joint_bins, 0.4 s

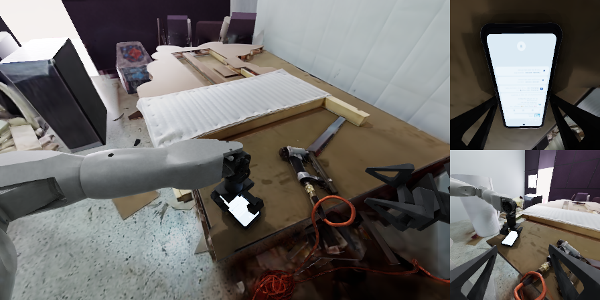R joints 24 -33 -35 134 -42 -32 61, 374 -272 224, 49 87 -8, 87 -49 1, 89. L joints 77 39 -92 -113 -12 28 84, 456 30 13, 0 0 -100, -68 74 0, 89. Torso joints -271. Base. Camera 156 58 545, 72 0 -70, 0 -100 0

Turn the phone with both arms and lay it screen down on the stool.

128 128 128 128 128 128 128 252 128 128 128 128 128 128 128 199 128 128 128 128
